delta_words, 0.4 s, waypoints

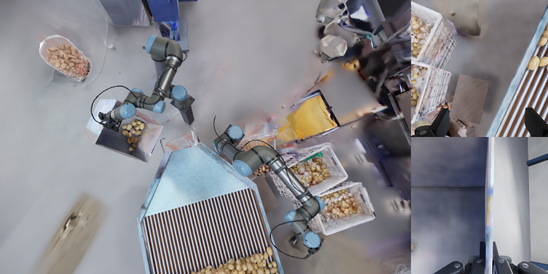R -642 1252 300, -77 64 -4, -62 -74 25, 6. L 583 1378 -406, 18 96 -21, -74 -1 -67, 88. Camera 1761, 0 99 16, 100 0 0

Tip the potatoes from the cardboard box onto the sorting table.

R right 5 up 15 near 23 ccw 1 close 6 L right 0 tipaway 0
